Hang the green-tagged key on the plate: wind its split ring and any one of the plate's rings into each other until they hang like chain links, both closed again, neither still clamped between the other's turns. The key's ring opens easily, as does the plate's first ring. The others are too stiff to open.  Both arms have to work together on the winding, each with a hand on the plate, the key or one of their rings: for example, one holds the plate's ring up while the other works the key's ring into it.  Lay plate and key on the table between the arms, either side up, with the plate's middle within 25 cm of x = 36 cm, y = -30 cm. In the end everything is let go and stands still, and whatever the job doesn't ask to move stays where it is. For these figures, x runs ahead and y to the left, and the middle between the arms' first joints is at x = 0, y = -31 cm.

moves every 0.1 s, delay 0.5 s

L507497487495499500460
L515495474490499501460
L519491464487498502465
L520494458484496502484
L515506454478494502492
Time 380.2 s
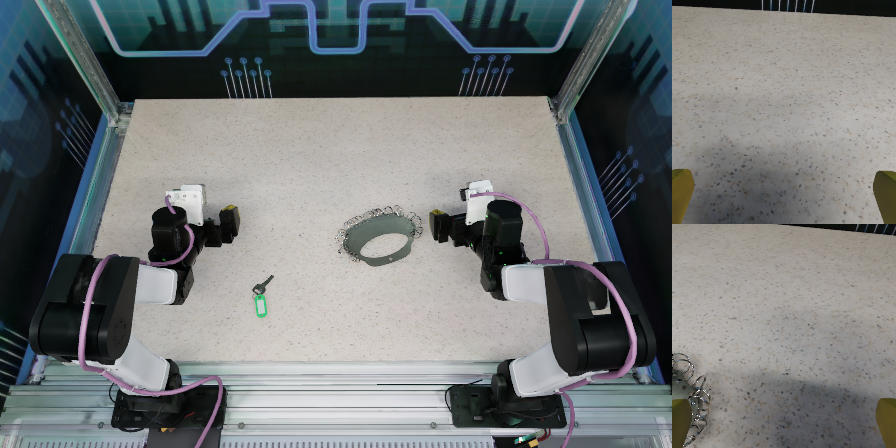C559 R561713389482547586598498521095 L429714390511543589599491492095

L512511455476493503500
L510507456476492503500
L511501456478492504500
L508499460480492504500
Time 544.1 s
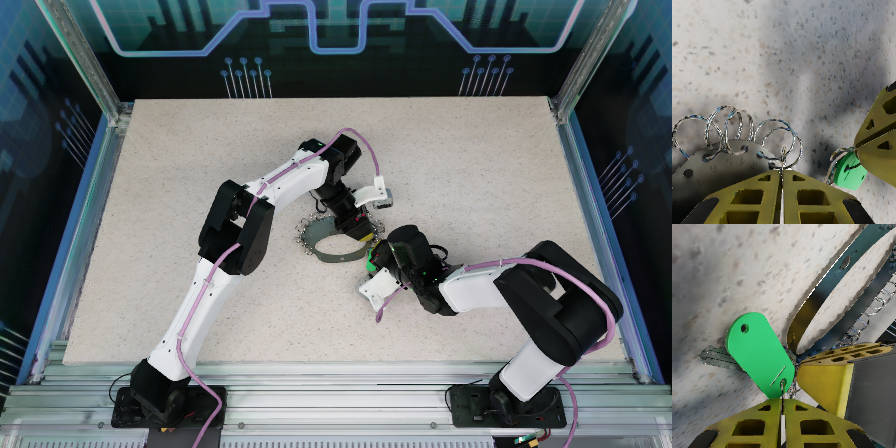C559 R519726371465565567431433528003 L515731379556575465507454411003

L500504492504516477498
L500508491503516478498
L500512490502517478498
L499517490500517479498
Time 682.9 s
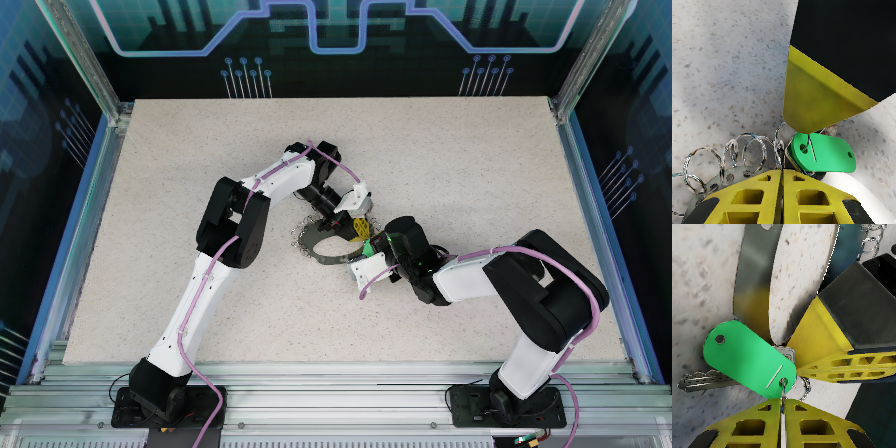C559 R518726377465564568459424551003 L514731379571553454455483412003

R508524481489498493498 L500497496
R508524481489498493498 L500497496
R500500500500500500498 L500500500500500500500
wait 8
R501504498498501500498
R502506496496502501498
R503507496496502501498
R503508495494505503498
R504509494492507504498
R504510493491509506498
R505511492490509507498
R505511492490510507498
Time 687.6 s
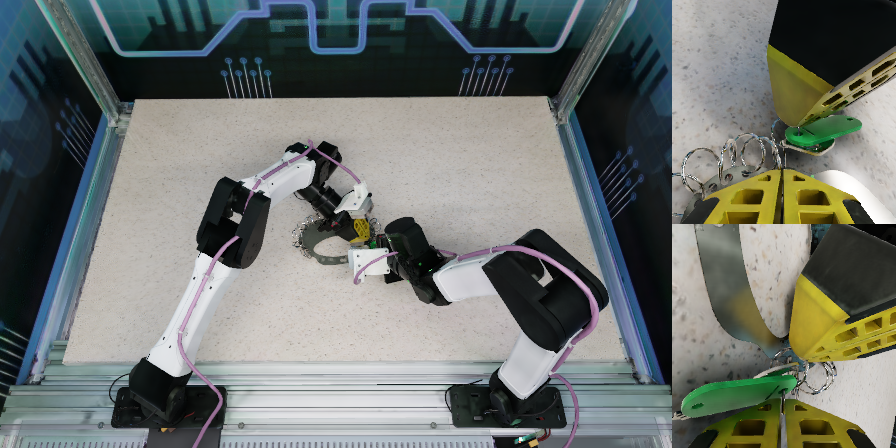C559 R520728376469567567489427568003 L514731379571553453455483412003

R498500498 L499500503
R498500498 L499500503
R498500498 L499500503
R498500499 L499500503
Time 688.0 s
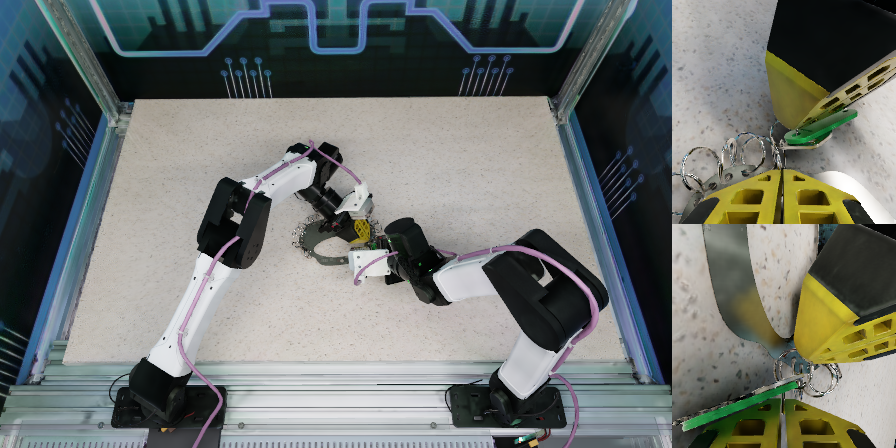C559 R520729375469568566488428569003 L514731378570553453455483413003

R498500499 L499500503
R498500499 L499500503
R498500499 L499500503
R498500499 L499500503
L499500503
R498500499 L500500503
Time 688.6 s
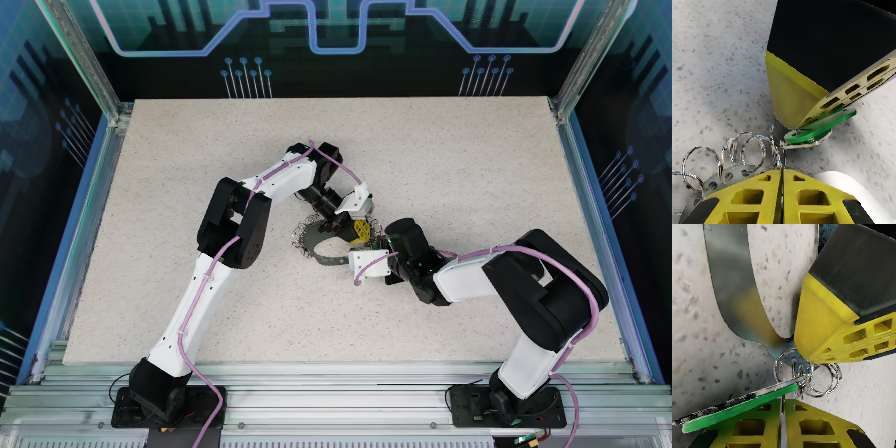C559 R520729375469568566488428569003 L514731378570553453455482413003

L500500503
L500500503
L500500503
L500500503
L500500504
R498500499500498499498 L500500504
R497499499501497497498 L500500503
R497499498502496496498 L500500503
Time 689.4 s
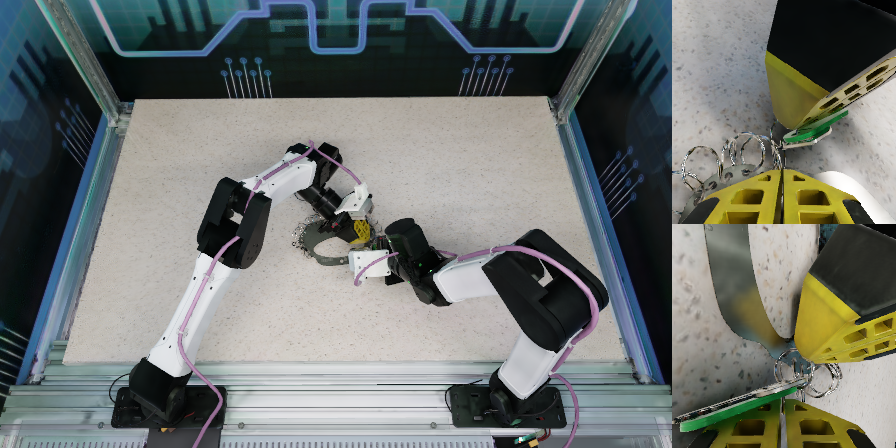C559 R520729375469568566488428569003 L514731378570553452455482413003

R496499498502495495498 L500500503
R497499498502495494498 L500500503
R496499497503494493498 L500500503
R496499497503494493498 L500500503
R495499497503493492498 L500499503
R496499497502494494498 L500499503
R496499497501496495498 L500500503
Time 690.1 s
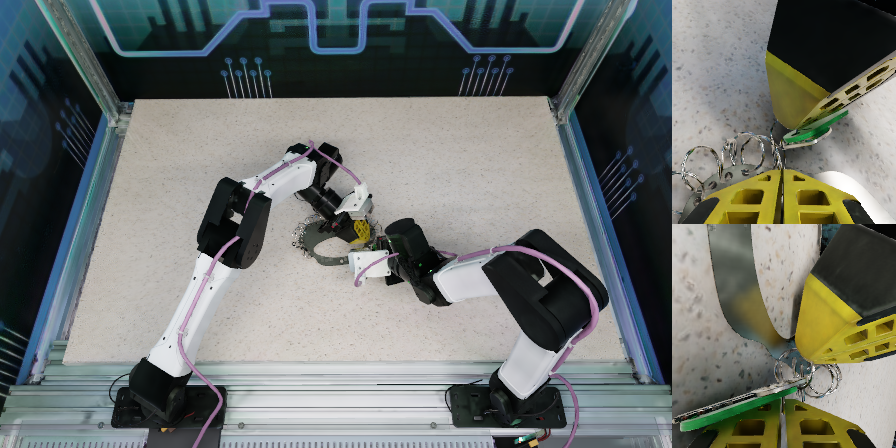C559 R520729375469568566486428568003 L514731378570553452455482413003

R496500497501497497498 L500500503
R496500497500497497498 L500500503
R496500497500497497498 L500500503
R496500497500497498498 L500499503
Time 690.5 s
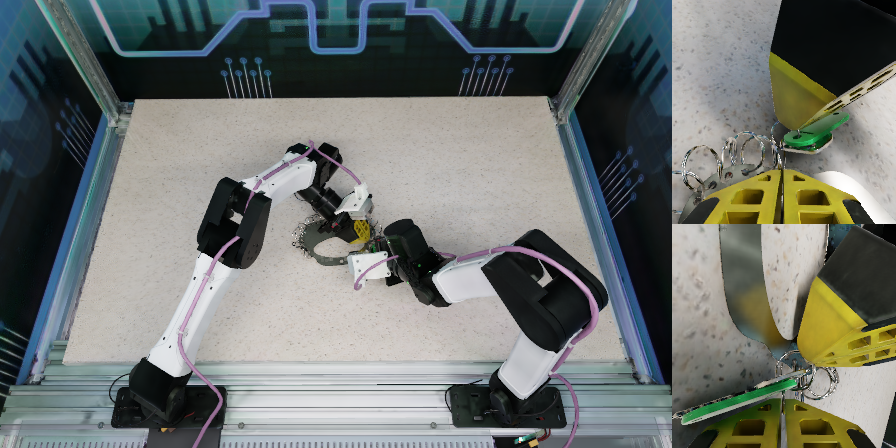C559 R520729375469568567481427566003 L514731378570553452455482413003

R496500497 L500500503
R496500497 L500500503
R497500497 L500500503
R497500498 L500500503
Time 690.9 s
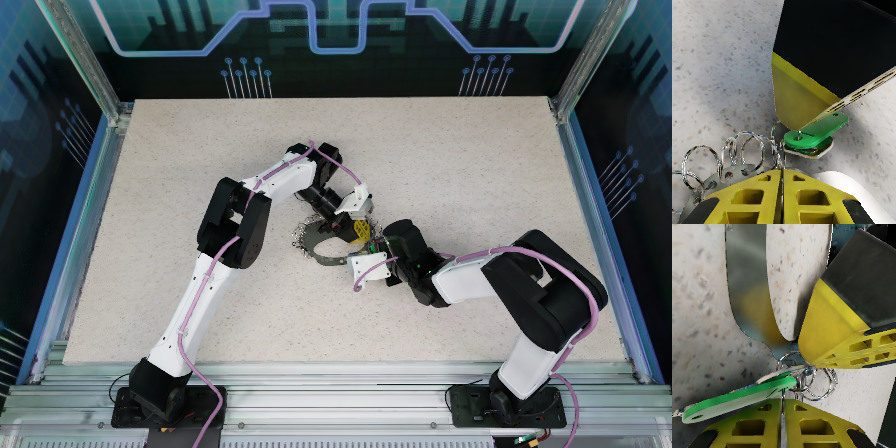C559 R520729375470568567479427565003 L514731378570553452455482413003

R498500498 L500499503
R498500498 L500500503
R498500498 L500500503
R498500498 L500500503
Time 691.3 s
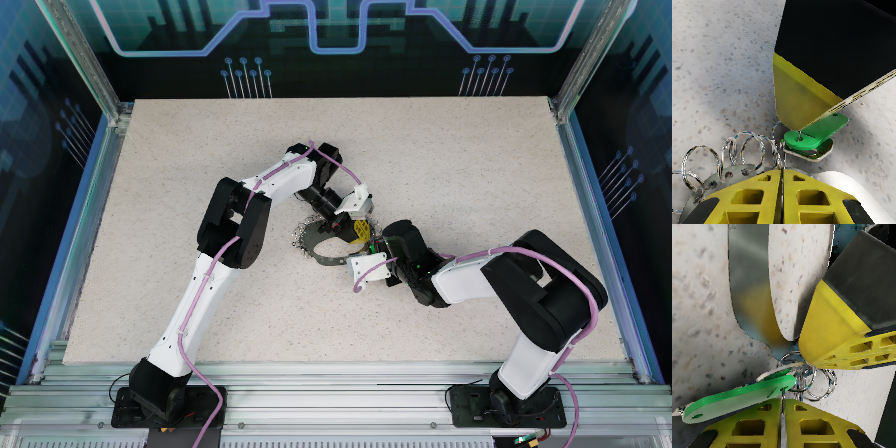C559 R520729375470568567477427564003 L514731378570553452455482413003

R498500499 L500500503
L500499503
L500499503
L500500503
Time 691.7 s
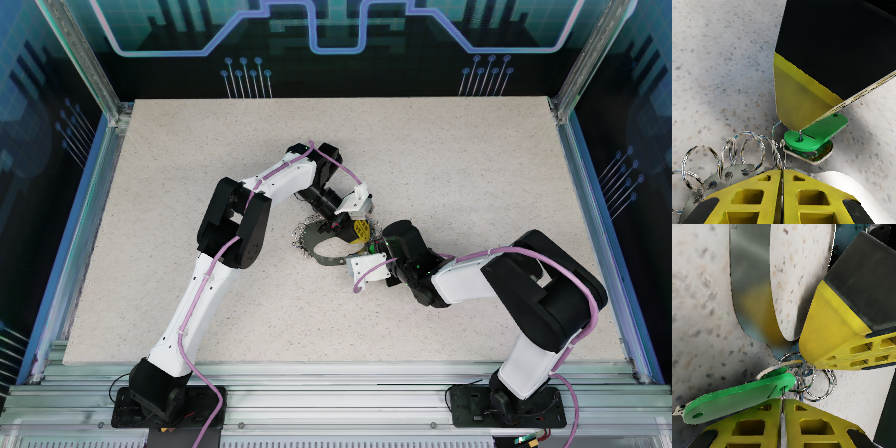C559 R520729375470568567477426564003 L514731378570553452455482413003

L500500503
R499500499501502499498 L500500503502499498500
R498500498502504497498 L500500502503499496500
R499500499503506495498 L500500502503498495500
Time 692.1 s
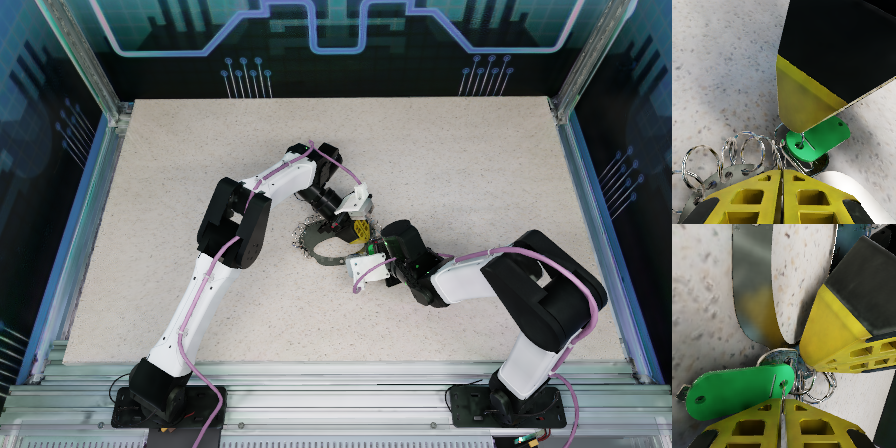C559 R519729375470568567476427564003 L514731378570553452455482413003

R500500500503508495498 L501499503504498495500
R500500502503509496498 L502499504505498495500
R500501502504510496498 L502499505504497494500
R500502503504510497498 L502499505504497494500
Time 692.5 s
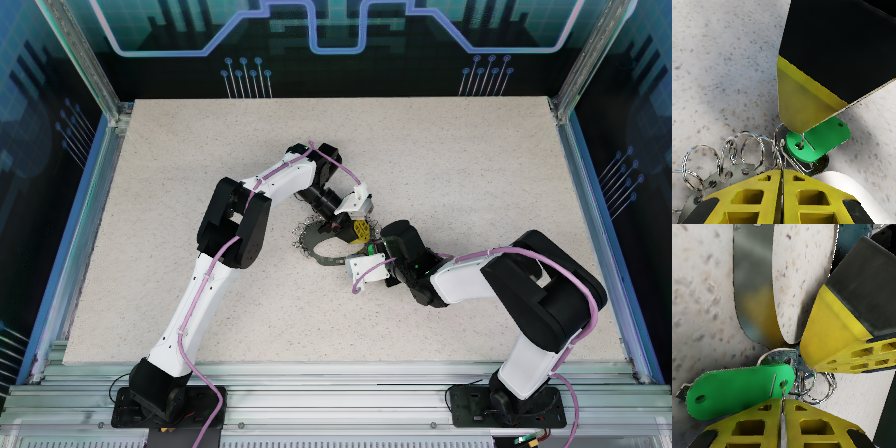C559 R519729374471568567475427563003 L513731377571552452455482413003

R500502503504510497498 L502499505504497494500
R500502503504510497498 L502499504503497495500
R499502503505510497498 L502499504503496495500
R499502503505510497498 L502499504502496495500
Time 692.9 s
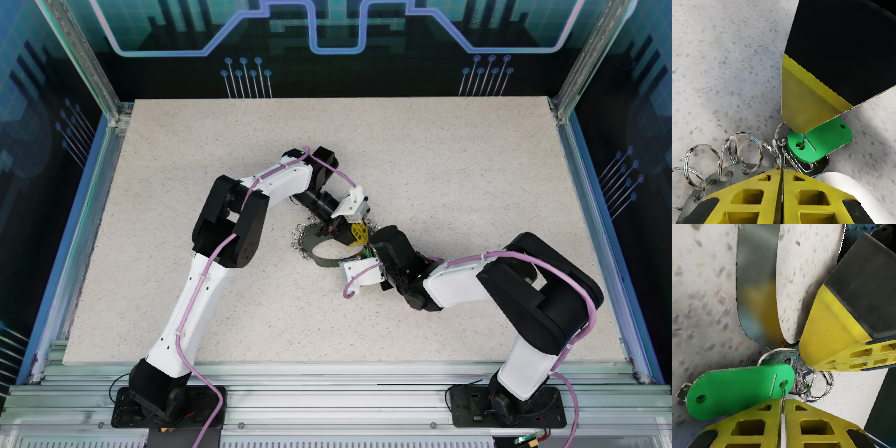C559 R518728373479568570472427562003 L513731376574549453454486412003

R499502503505510497498 L502499504501496495500
R499501503505510497498 L502499504500496495500
R499501503505510497498 L502499503500496494500
R499501503504508499498 L502499503499496496500
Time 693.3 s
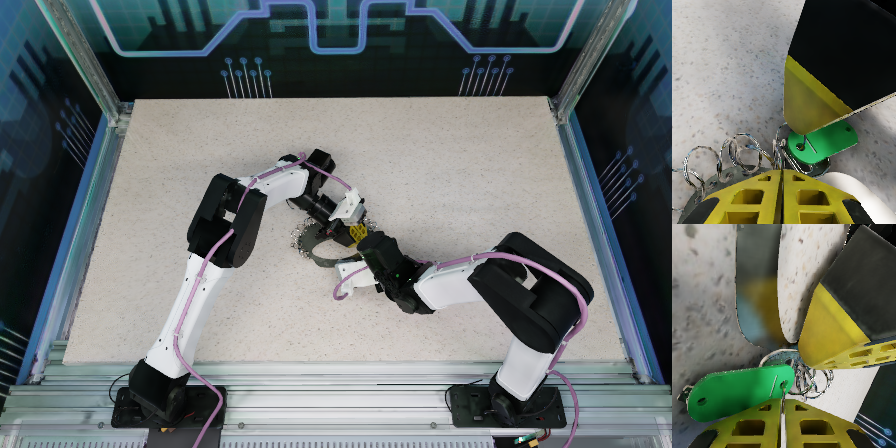C559 R518729373487566574472426561003 L513731376577546456454492411003

R499502502502506501498 L502499503498497498500
R499502502502504502498 L501499502497497499500
R498502502501503502498 L501499502497498499500
R498502502502502502498 L501499502497498499500
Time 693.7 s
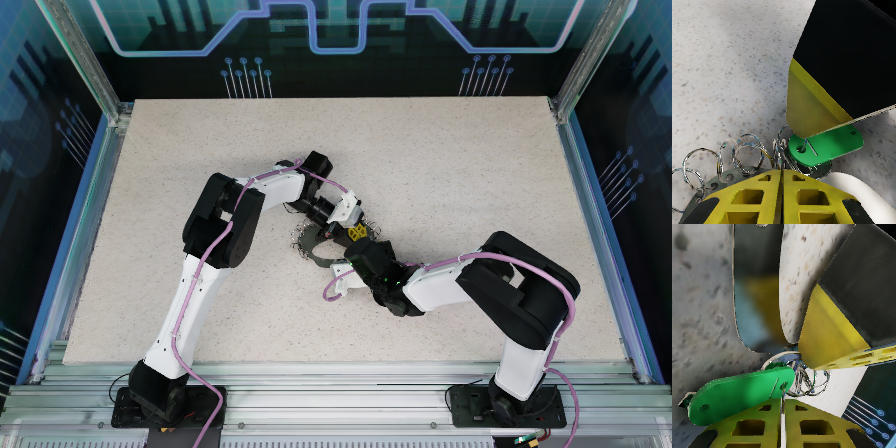C559 R518729373497564577471426560003 L513731376580544459455498411003

R498502502501502502498 L501499502497498500500
R498502502502502502498 L501499502497498500500
R498502502501502502498 L501499502497498500500
R498502502 L501499502497498500500
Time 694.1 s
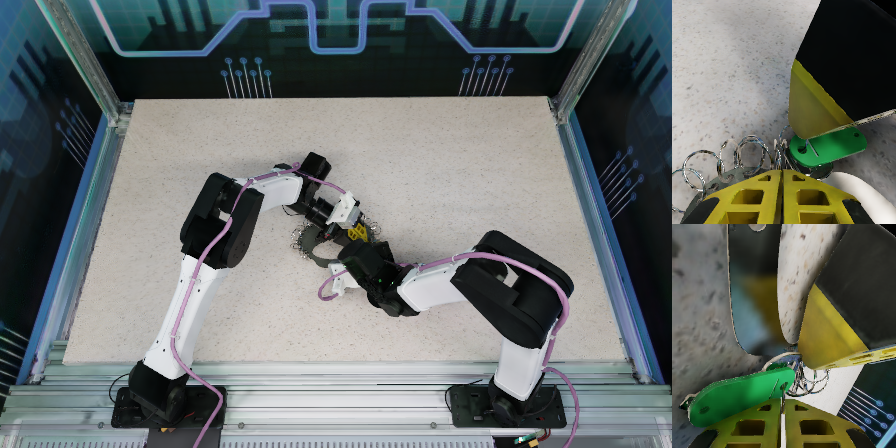C559 R518729373500563578472425560003 L513731377581542460456501410003

R499501502 L501499502497498500500
L501499502497498500500
L501499502497498500500
L501499502497498500500
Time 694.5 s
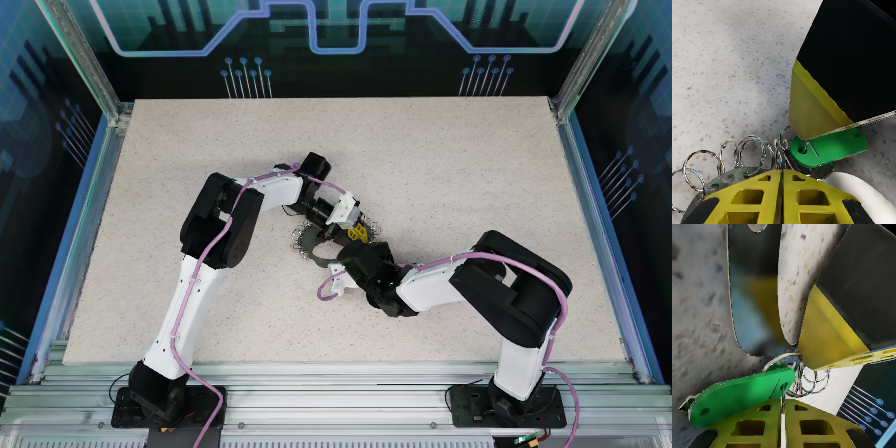C559 R518729373501562578473425560003 L513731377582542460456501410003

L501499502497498500500
L501499502497498500500
L501499502496498500500
L501499502496498500500
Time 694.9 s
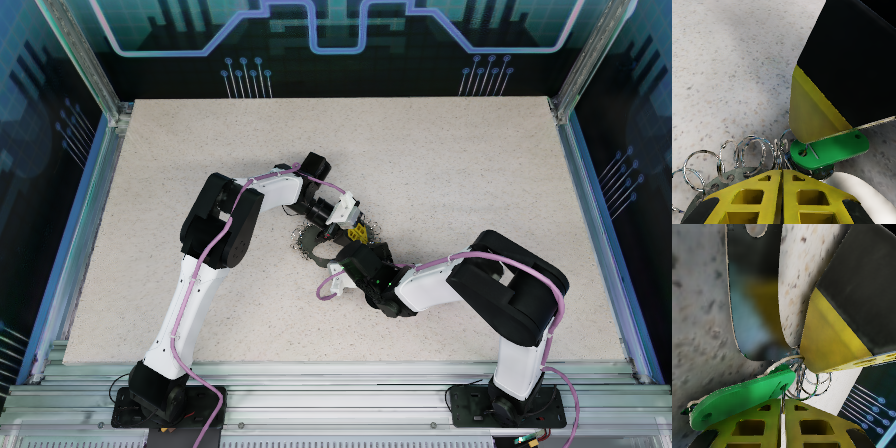C559 R518729373502562578474425560003 L513731377582542460456501410003

L501499501496498500500
L501499501496498500500
L501499501496498500500
L502499501496498500514
L501499501496498500507
R500498501 L502499500496498500500
L505499493495500500500
L508500490496501500500
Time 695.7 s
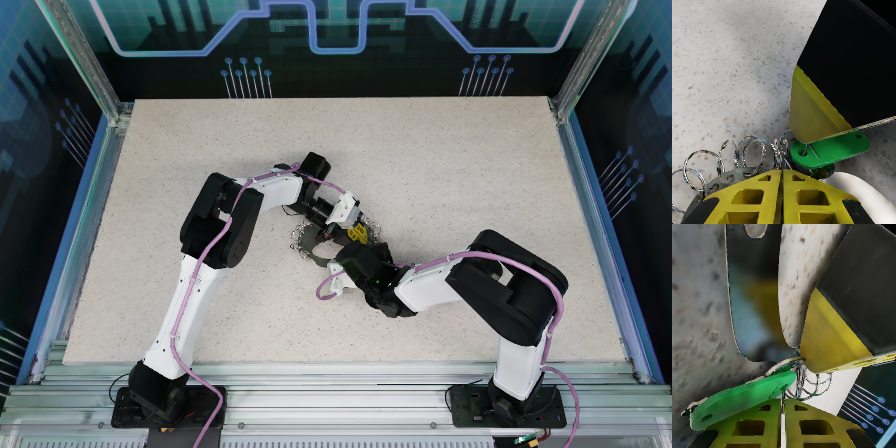C559 R517729373502562578474425560003 L513731377582542461456501410003

L508500489496502500500
L507500489496502500500
L507499489499502507500
L507499489502502514500
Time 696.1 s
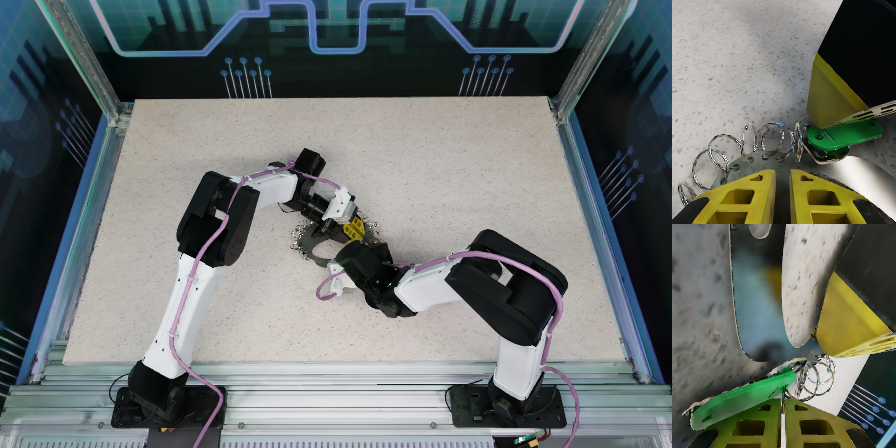C559 R517729373502562578474425560003 L511731380583542464459503409009

L507498490505501521500
L506497490508501526500
L504496491510501528500
L504495491510501528500
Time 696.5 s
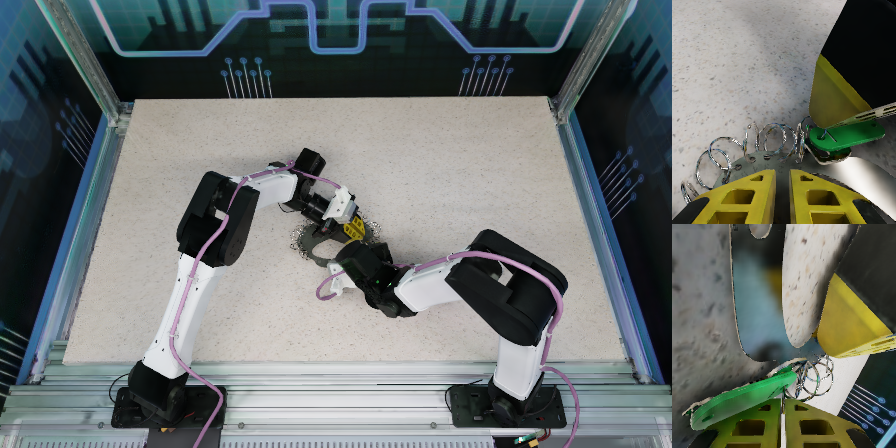C559 R517729373502562578474425560003 L511731380583542464460502409009

L504494491510501528500
L504494490510501528500
L503493490509502527500
L503492489509502527500
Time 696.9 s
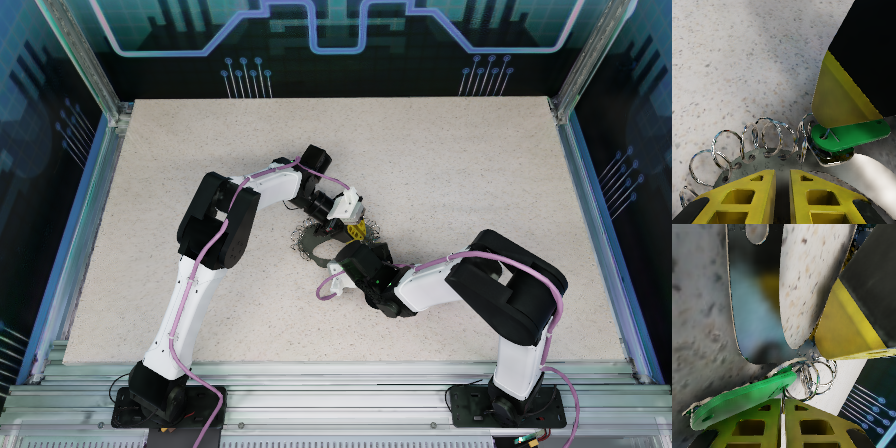C559 R517729373502562578474425560003 L512732380576556467460501408009

L503491488509502526500
L505491485507502524500
R499498501 L509490481505502522500
R499498501 L512490478504503521500
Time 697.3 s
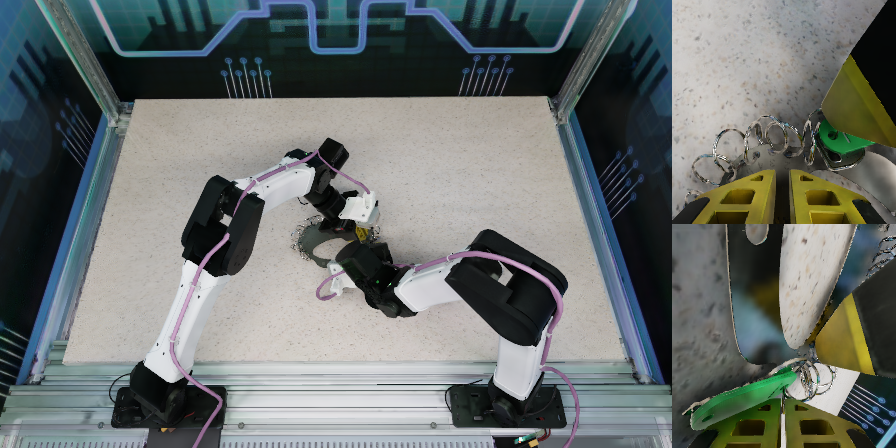C559 R517729373502562578474425560003 L512732381559577475461501408009

R499498501 L513489477504503521500
R499498501 L512489477503502521500
R499498501 L509489477500502515500
R499498500 L506490476497502508500
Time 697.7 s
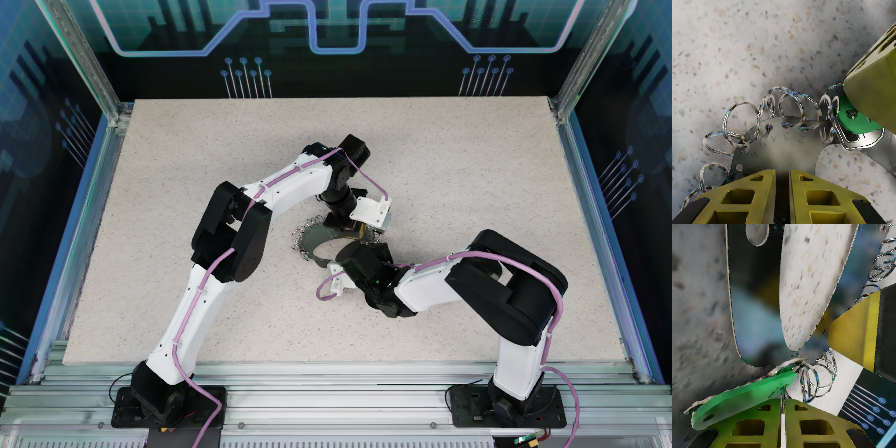C559 R518730373502562578474425561003 L510732384534594489462503408009

R499498500 L504490475494502503500
L509489476494503500500
L512489477494503498500
L514489478494503497500
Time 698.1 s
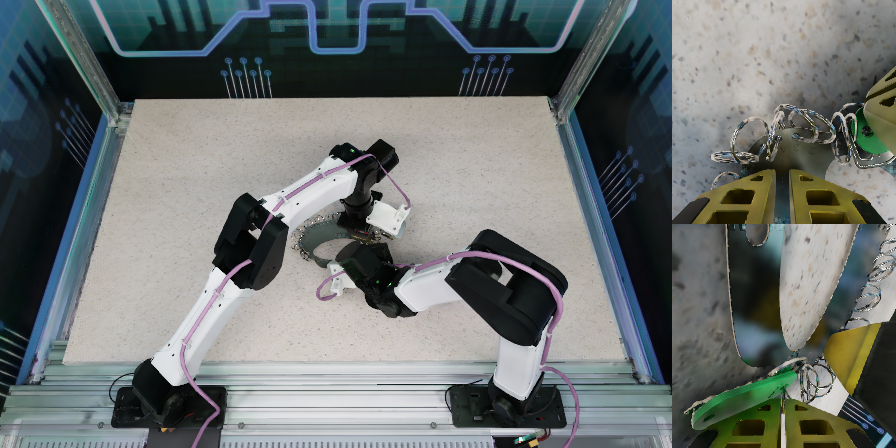C559 R518730373502562578474425561003 L512732384512599500461504408009

L514489481495503496500
L515490484495503495500
L511493488496502495500
L508495491496501496500
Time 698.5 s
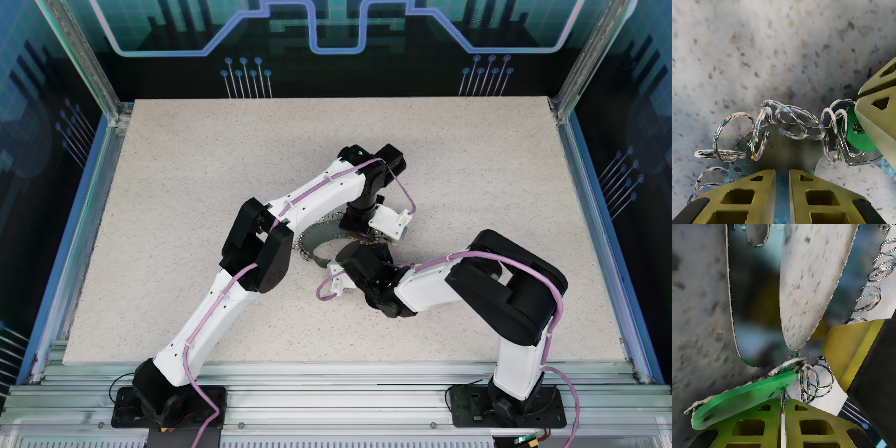C559 R518730373502562578474425561003 L510732383503600501462502408009

R498499501 L505497492497501497500
R498499502 L505497492497501498500
R498499502 L504498493497501498500
R498499502 L504497493498501498500
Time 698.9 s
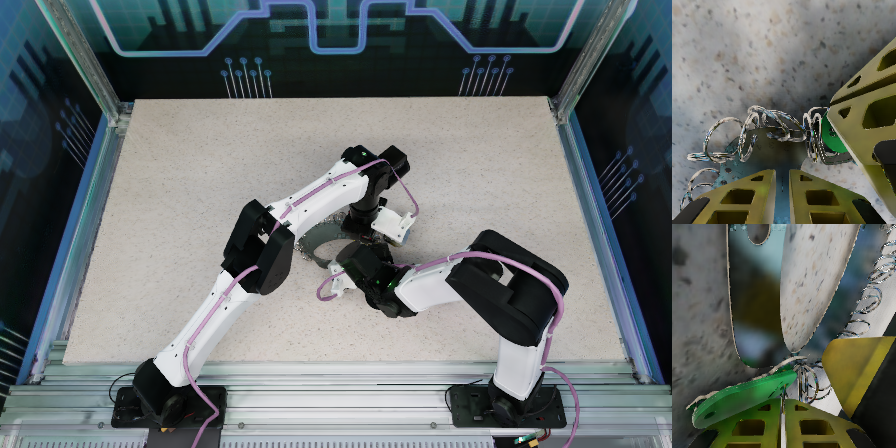C559 R518730373502563578473425561003 L512730381503600499461500408009

R498499502 L504498493498501498500
R498499502 L504498494498501498500
R498499502 L503498494498501498500
R497499502 L503498494
R497498502 L503498494
R498498502 L503498494
R498498502 L503498494
R498499502 L503498494
R498499502 L503498494
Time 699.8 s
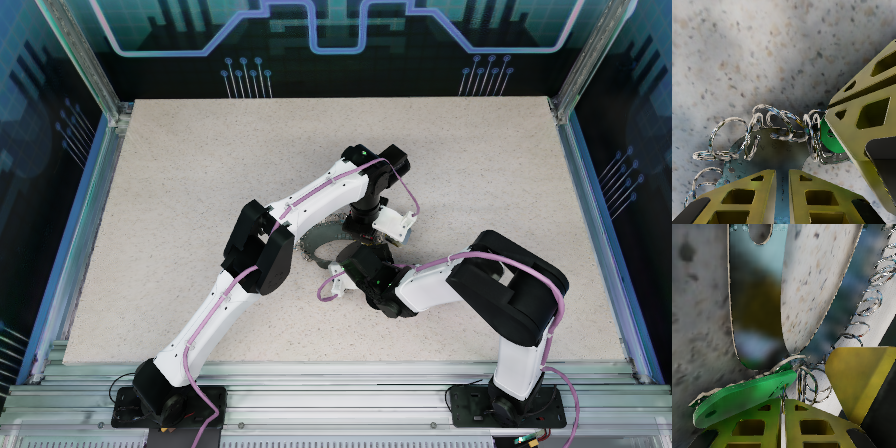C559 R518730372502563578473426561003 L512730380505600498461500408009

R498499502 L503498494
R497498502 L503498494
R497498502 L502496494496501495500
R497498502 L501495495495501491500
R498498502 L501494494494501488500
R498498502 L500492495494501487500
R498499502 L501490494494502487500
R498499502 L502488493494503487500
R498499503 L503487491496503488500
R498499503 L504487489497503490500
R498499503 L504487488497503492500
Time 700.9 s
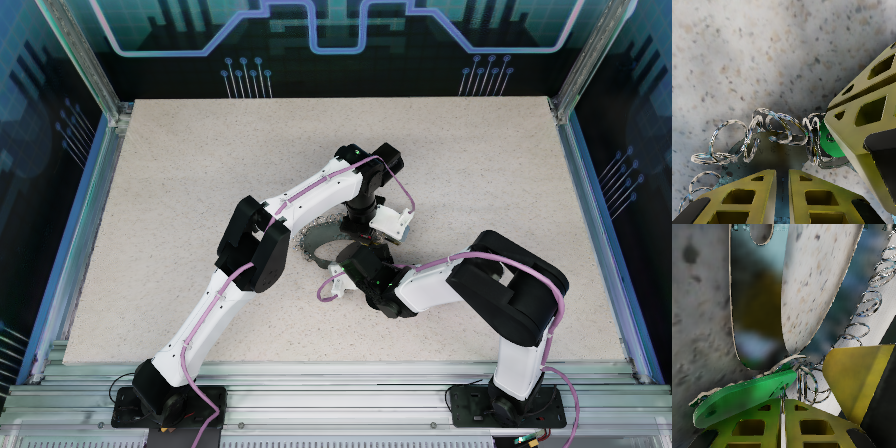C559 R518730372502563578472426561003 L513730380513599494462499407009

R498499503 L504488489497503494500
R498498503 L503490489498503495500
R499498503 L501493491498503497500
R498499503 L498498494
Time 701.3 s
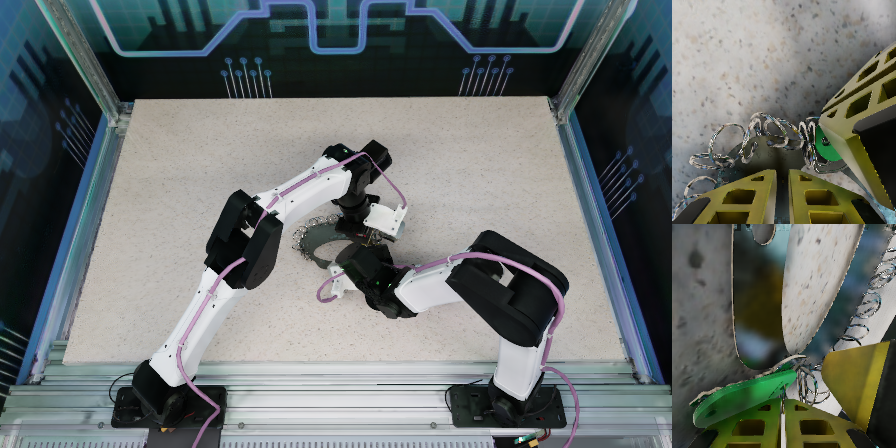C559 R518730372502563577472426561003 L513730379524596489463498407008

R498499503 L498501497
R498498503 L497501497
R498499503 L497501497
R498498503 L497502497
